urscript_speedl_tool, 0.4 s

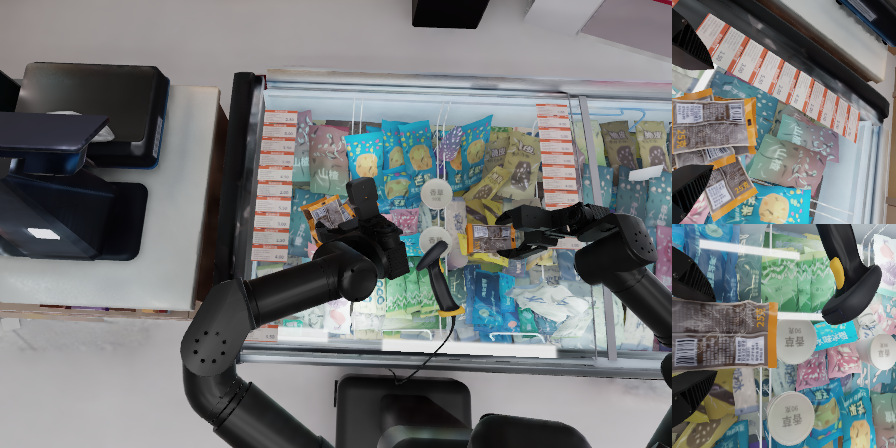R 404 1055 230, -43 90 1, 4 1 100, 66. L -1 954 253, -41 79 46, 89 23 40, 86. Camera 1078, 0 97 24, 100 0 0

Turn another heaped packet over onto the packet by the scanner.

speedl(in_tool([-0.001, -0.001, 0.000, 0.00, 0.00, 0.00]), a=5) # right
rq_move(98) # right
speedl(in_tool([-0.002, -0.001, 0.003, -0.01, -0.01, -0.01]), a=5) # left
rq_move(22) # left
